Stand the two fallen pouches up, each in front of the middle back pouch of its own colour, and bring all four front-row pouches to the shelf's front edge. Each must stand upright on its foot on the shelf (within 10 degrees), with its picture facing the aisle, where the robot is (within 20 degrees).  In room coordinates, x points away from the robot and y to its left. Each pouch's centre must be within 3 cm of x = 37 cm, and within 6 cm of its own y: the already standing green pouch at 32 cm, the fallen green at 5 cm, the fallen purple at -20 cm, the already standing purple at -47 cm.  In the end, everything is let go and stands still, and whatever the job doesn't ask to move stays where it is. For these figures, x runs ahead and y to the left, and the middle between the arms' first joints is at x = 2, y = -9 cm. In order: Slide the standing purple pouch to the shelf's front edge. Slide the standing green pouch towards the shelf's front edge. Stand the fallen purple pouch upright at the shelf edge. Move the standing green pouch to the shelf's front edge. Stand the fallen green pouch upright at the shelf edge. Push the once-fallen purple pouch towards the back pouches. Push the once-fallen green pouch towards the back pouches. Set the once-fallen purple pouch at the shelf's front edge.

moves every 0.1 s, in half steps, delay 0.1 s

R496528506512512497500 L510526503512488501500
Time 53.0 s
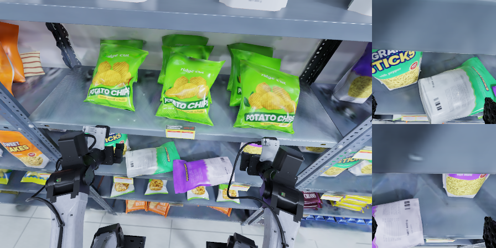C550 R574644336506555583600500492094 L438644344507556582600498492094

R493556510522524495500 L519550509522476505500
R493572514534536492500 L525566513534466506500
R507546524548546489500 L511546523546456506500
R522516543557556487500 L496522540554446505500
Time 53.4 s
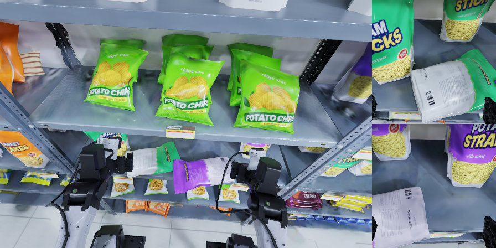C550 R568661335511555583599498488094 L445659342503555584600502495094

R529502553559560489500 L489510549556440505500
R534484566559564489500 L485494561556436503500
R538476576558568491500 L482488569556432501500
R537468586554568491500 L480478579550432501500
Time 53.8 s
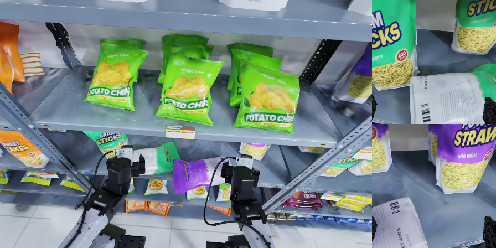C550 R568672342533540585594491468094 L449670348484540590599509514094

R535458588552564491500 L482470581548436499500
R530446567548552495500 L481456561546448496500
R526426569550548497500 L483442565546452494500
R518418581550548497500 L492434575544454494500
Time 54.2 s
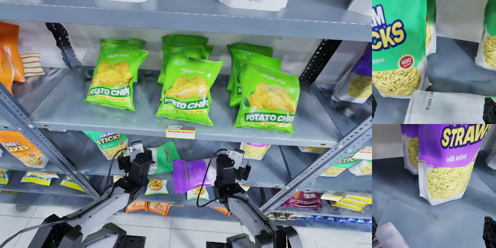C550 R571679354556531577583485446094 L449677360459530586591514538094

R512434581542544498500 L498442576538458494500
R512454577534544498500 L502454576534458496500
R512460569532544496500 L500462570530458496500
R510464568530540496500 L501468566526460499500
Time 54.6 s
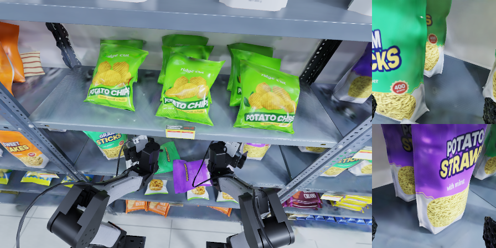C550 R572675367571519568570489429094 L449674372444520580583511556094

R508472544524530499500 L498472542522470497500
R506476532520526499500 L496476530518472497500
R506476530518524499500 L497482528516474499500
R504482536516524499500 L500486532514476499500
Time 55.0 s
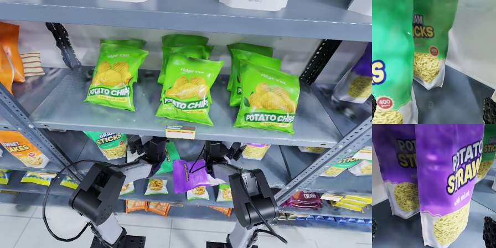C550 R573673375580512558559492420094 L450672380433514573574507567094

R504488532514520499500 L499494526510480501500
R503490524512518499500 L497492520510482499500
R503492520510516499500 L497490518510484499500
R503492520510516499500 L497490518508484500500
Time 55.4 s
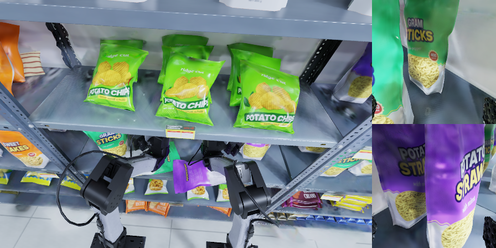C550 R573673380585510553553494415094 L451672385428511568569506572094

R503494520508514500500 L499494518508486500500
R503496520508514498500 L499496520506486500500
R503498516506512498500 L499500514504488500500
R503498510504510500500 L498500508504490500500
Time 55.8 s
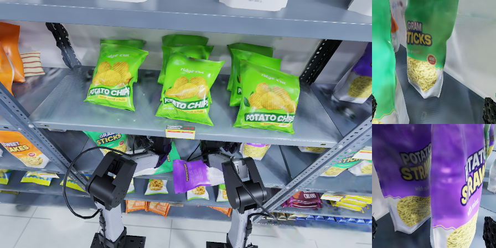C550 R573672382587508549549496413094 L451671388425509566566503575094

R502494506504508500500 L496500502502492502500
R500492504504506500500 L496502500500492502500
R500496504 L496504502500494502500
R500498504 L496502502
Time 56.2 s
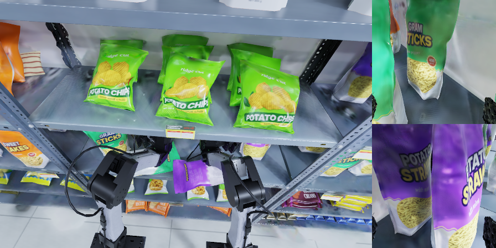C550 R573672383588507547548497412094 L451671388424509565565502576094

R502500504
R500504502
R500504502 L498496502
hold
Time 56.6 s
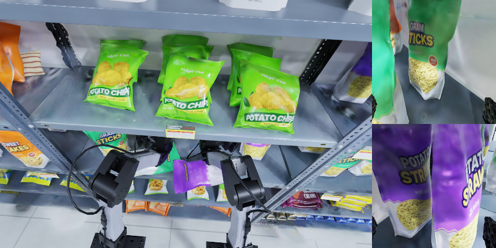C550 R573671383589506546546498411094 L451671388423508563564503577094

hold
hold
hold
hold
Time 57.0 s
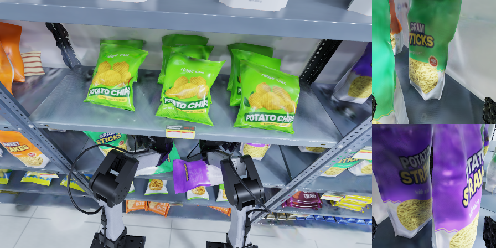C550 R573672384589506546546498411094 L451671388423508563563502577094

hold
hold
hold
hold
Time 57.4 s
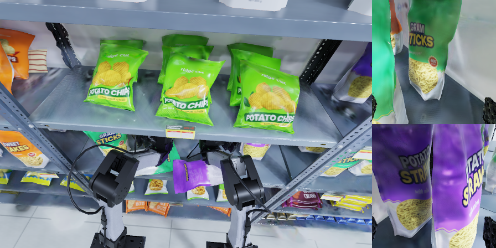C550 R573672384589506546546498411094 L451671388423508563563502577094

hold
R528496505502512498500 L475496483502488504500
R558490507502526494500 L450490469504474508500
R585488508502536492500 L428490456505466510500
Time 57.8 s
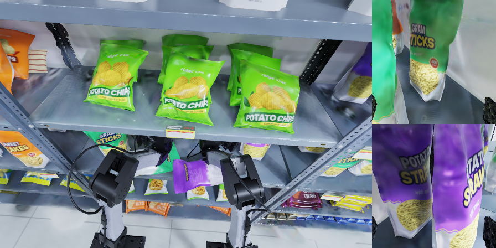C550 R574671384590506544544498410094 L450670388421507561561501579094

R598484503503540490500 L417496448503464512500
R590482497504532492500 L418502456499470510500
R578480496504524494500 L424500468498478508500
R562480497504516496500 L439498483498486506500
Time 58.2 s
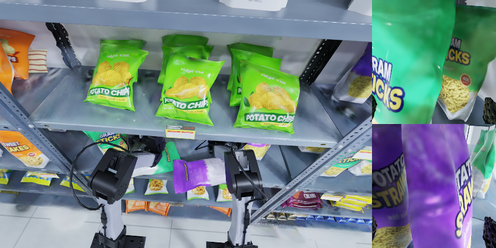C550 R589671386596502527527496404094 L437669383411502546546501589094

R552482501506512498500 L454500494498490504500
R532490500504508498460 L476508497494496504460
R516494501502504498460 L492510498494500502460
R506496500502502498460 L502506498496502502460
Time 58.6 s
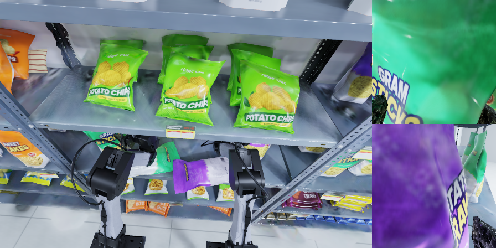C550 R596670386598501520520498402065 L429668382408500540540500592065

R504496500500500498460 L504506498496502502460
R504496498502500500460 L502506498496502502460
R502496500502500500460 L506506504500506500466
R502496500502500500460 L504504504500506500470
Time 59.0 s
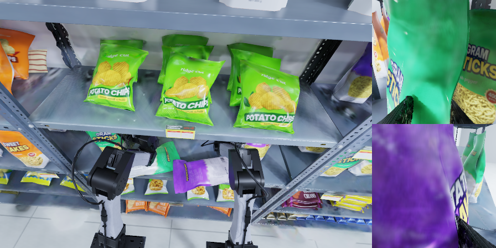C550 R596670386598500520520497402046 L428668381407500538538503593031

R502496500502500500460 L504504504500506500470
R502496500 L504504504500506500470
R503476490 L500488498500506500490
R505458480 L494472492
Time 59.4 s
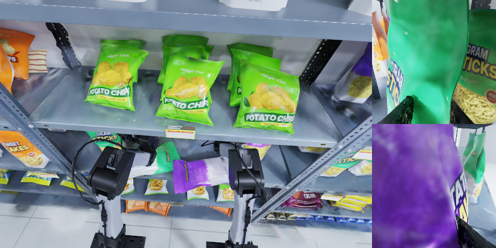C550 R596670386598500520520497402046 L428668381407500538538503593030

R509456451 L477466479
R514454425502502500490 L462462468
R519454401 L444464455
R521456397506506500490 L433466447
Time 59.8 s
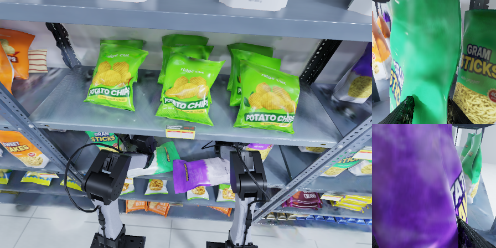C550 R597670380598501520520494402045 L426667379409500542542503591029

R514456417510506499490 L444470455
R510454421514504499490 L446474455502494500490
R508456421516504499490 L452474456
R510456419514504499490 L452476454
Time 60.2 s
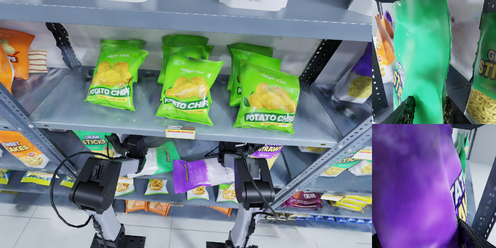C550 R600669367598501518518492402045 L417666372410501543543503590028

R509454439514504499490 L462476462500492502490
R507456450516504501490 L466476468500492502490
R506458454516504501490 L470478470500494502490
R505460450516504501490 L468476468500494502490
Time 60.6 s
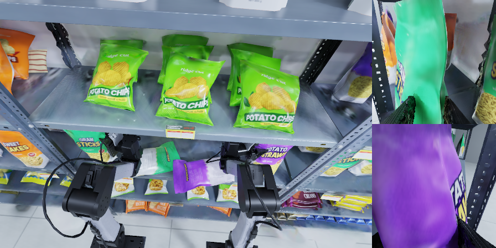C550 R601668361599501517517491402045 L413666369410501543543502590027

R505464452514504499490 L468478468500492502490
R506468456512504499490 L470478470500492502490
R504470460512504499490 L474478471500492502490
R504464462514504499490 L474478471500490502490
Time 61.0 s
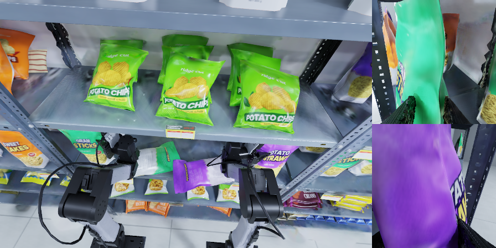C550 R602668357599501516516491402045 L410666367410501543543502590027

R504460462516504501490 L474478471500490502490
R504460462516504501490 L474478471500490502490
R502464468514502501490 L479480473500490502490
R501472474512502499490 L483480477500490502490
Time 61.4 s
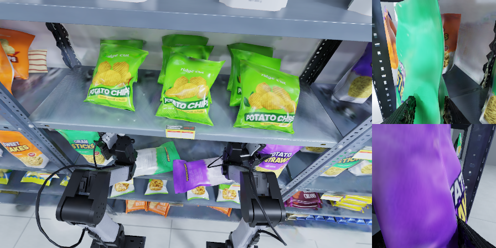C550 R602667354599501516516493401045 L409666366410501544544502590027

R501478478508502500490 L485480479500490502490
R501478480510502499490 L485480479500490502490
R501474482510502499490 L485480479500490502490
R501474482510502499490 L485480479500490502490
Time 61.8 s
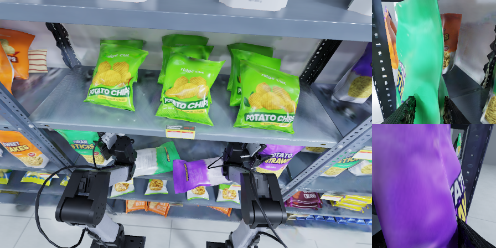C550 R602667353599501516516494401045 L408666365410501544544503590027

R501474484510502499490 L487480481502492502490
R499478488510502499490 L493482486502492502490
R500488492506502500490 L497484490502494502490
L500484496
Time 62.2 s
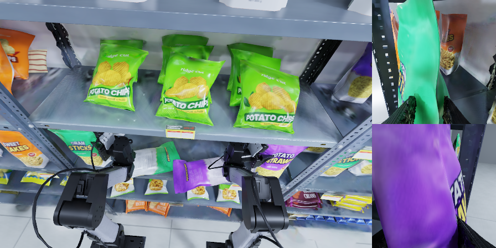C550 R602664351599500515515498401044 L407665363409502541541504591026

L502486500
L502488502
L502490504506502500490
L502490504506502500490
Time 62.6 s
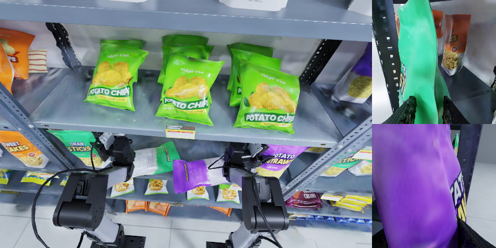C550 R603664351599500514514498401044 L406665362408501539539505592026

L502490506508502500490
L502490506508502500490
L502490506508502500490
L502492506506502500490
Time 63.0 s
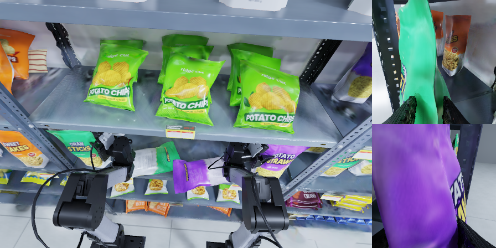C550 R603664351599500514514498401044 L406664362408501539539505592026

L502494506
L502496506
L502498506
L502498504
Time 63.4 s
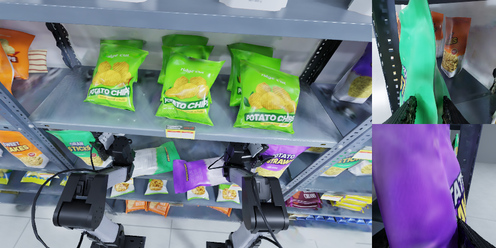C550 R603664351599500514514498401044 L406664362408500539539503592025

hold
hold
hold
R508502502 L507498514492500500490
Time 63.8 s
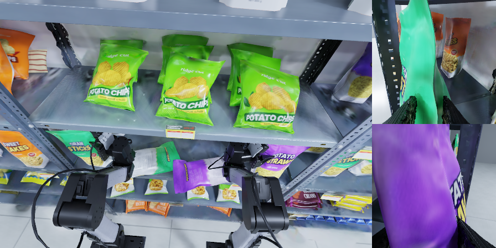C550 R603664351599500514514498401044 L406663362408500539539503592025

R518504501500500504490 L513498523482500503490
R518512503 L517510519482500503490
R516518503 L520532509482500503490
R506516506 L522550499480500503478
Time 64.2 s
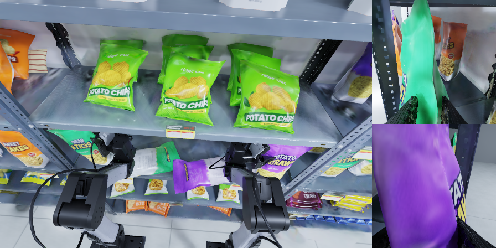C550 R604665350599501513513497401044 L407660365408499539539502592023

R502518508 L520556493480498503478
R502522506 L519562489480500503478
R502526506 L519566487480500503490
R502524506 L515564487480500501490
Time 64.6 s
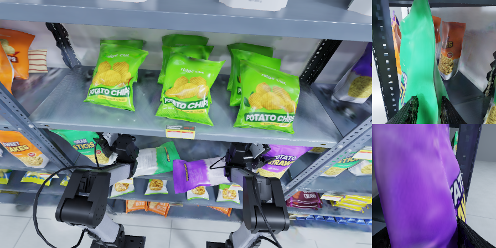C550 R605666350599501514514498401044 L410661365408499539539502592022

R502522506 L509560489478500501490
R502520506500498500540 L503558490478500501540
R502520506500498500540 L504558492478500503540
R502520508500498500540 L504558492476500503540
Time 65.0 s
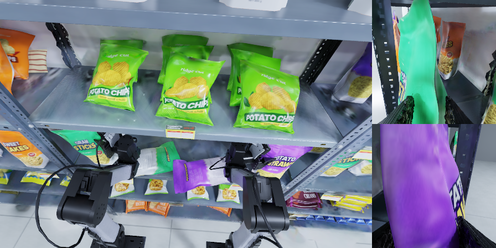C550 R605666350599501514514500401065 L411661364408498538538500592044

R502526506492498500514 L504560492474500503535
R502528506490498501508 L501556490474500503529
R502524504490500501500 L502538494480500503513
R500518502492500500500 L500522498486500501500
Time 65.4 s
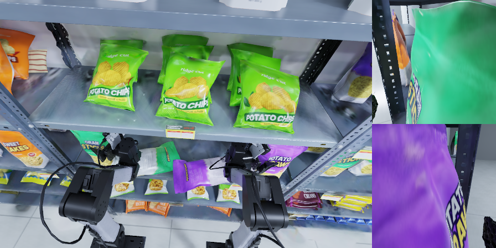C550 R605666350599500514514502401094 L412666364408500539539506592093

R500512500494500500500 L500512500492500500500
R500508500 L500506500
R472506493496492500500 L514502491500502500500
R441506491496484498500 L527502485504504498500
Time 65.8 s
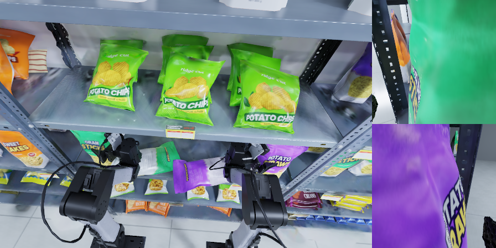C550 R605668350599501514514499401094 L412668364408501540540510591093

R421502486498478498500 L537500480506506498500
R413484487504472498500 L545492474512508497500
R421468480508474498500 L548484467518506495500
R431466474502472494500 L544476468520506495500
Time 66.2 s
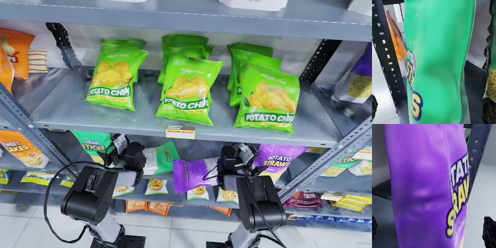C550 R594674349596502527527490404094 L419673361410503544544514589093

R433472474492466492500 L535470474522506495500
R440476473485464491500 L527472477518506497500
R445472479485464491500 L525476477512508499500
R447476483483462491500 L529478480506512502500
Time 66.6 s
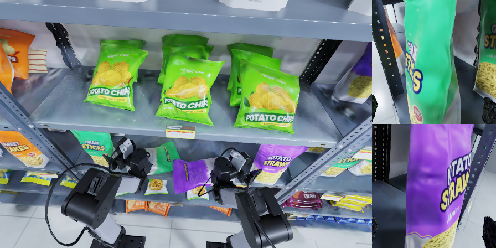C550 R584673344591501542542480411094 L426673358413501549549512586093

R445484483479462489500 L529480482500516506500
R445490483475462487500 L525478485498518506500
R445496483471462485500 L523478489496518506500
R445500481469462486500 L524476493496520506500
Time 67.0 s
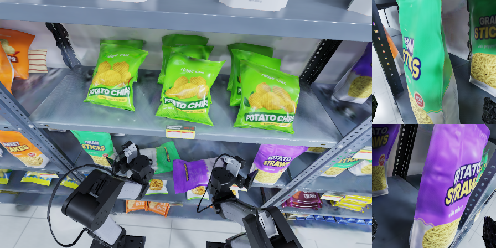C550 R577672340581502559556470423094 L431674355417501555554519582093

R445502479467462486500 L526482497494522508500
R445506479465462484500 L528490499489524511500
R447512477463462482500 L528492501489524511500
R449518475461462482500 L530488500489524511500
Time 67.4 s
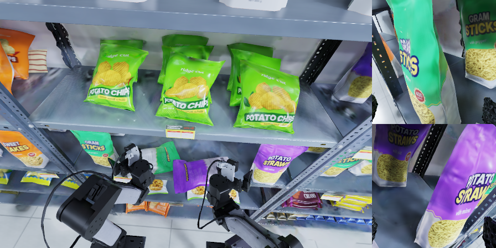C550 R568671337568506573568458440094 L434674353421501562560525576093

R448520473461462482500 L530490500489524511500
R450520473463462480500 L530494500487524511500
R448516473463462480500 L530494500487524511500
R449512475467462480500 L530496498487524511500
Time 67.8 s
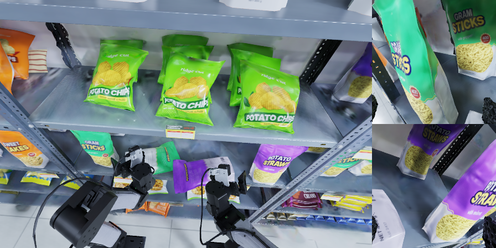C550 R560674334553515583574444463094 L438675352427502569565534568093

R449506475469462482500 L530498498485524513500
R449498477473464483500 L530498498485524513500
R449492479477464483500 L530498498485524511500
R451494481479464483483 L530498498487524511500
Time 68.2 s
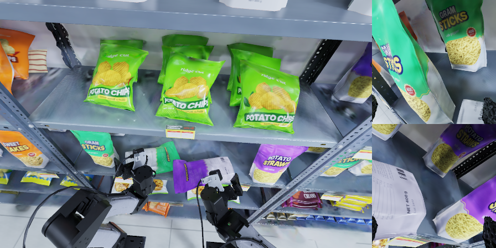C550 R553679330538526589573432489094 L442676351434504575569543558093

R453496480483464481483 L530500498485524511500
R453496482485464481491 L530502498485524513500
R451494485487464483500 L530500496485524511500
R453496486489464481500 L530502496485524511500
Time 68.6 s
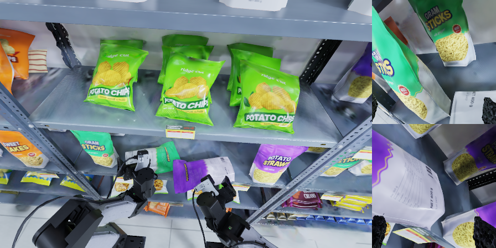C550 R546684327524535591564424512077 L446677350441507581571551547093

R451498489491464480500 L530502496485524511500
R451502489493462480500 L530504496485524511500
R453510490495462478500 L530504494485524511500
R455518490495462476500 L530502494485524511500
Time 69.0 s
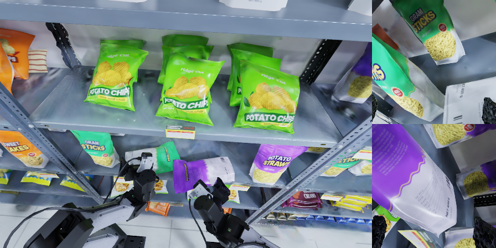C550 R539687325512540591551419529077 L449678349449511586573559535093

R451520491497460476500 L530502494485522511500
R448510495501462480500 L528502497487522511500
R450502497503464486500 L526500497488520509500
R456500500503470490500 L524494499492518504500
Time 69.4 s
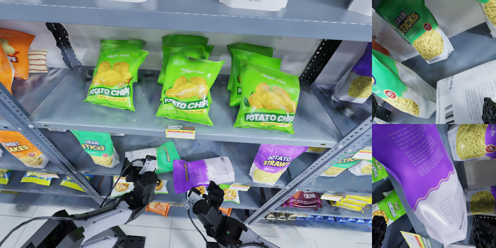C550 R534694323502546589531415543077 L453680348457516589571566523093

R464490502506480498500 L518490501496512502500
R466486504506482500500 L518488503498512500500
R468484502506484500500 L516484503500510500500
R468486502506484500500 L518480503500510498500
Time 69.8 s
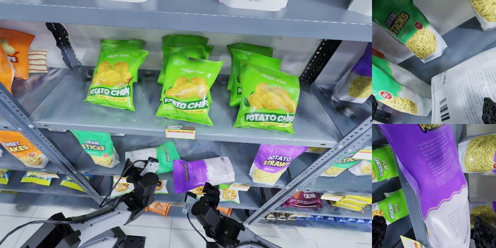C550 R531697322496548587520415548077 L454683347461520590569570515093

R470488502506484500500 L518476503502510498500
R470490502506484500500 L520476505502510498500
R470488502506484502500 L520472507504510496500
R474484503508488506500 L519470509506508494500
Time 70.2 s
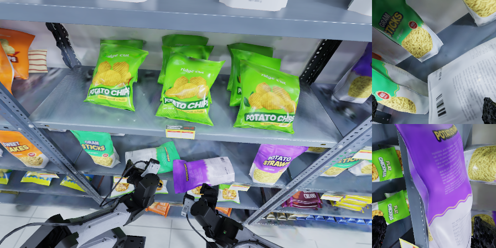C550 R529699321493550586512415551077 L455684346463522590568573510093

R476478505508492508500 L515466509508506492500
R480476505511496509500 L515464511510506491500
R482474505511496509500 L515462511510504491500
R482472505511498511500 L515462511512504491500
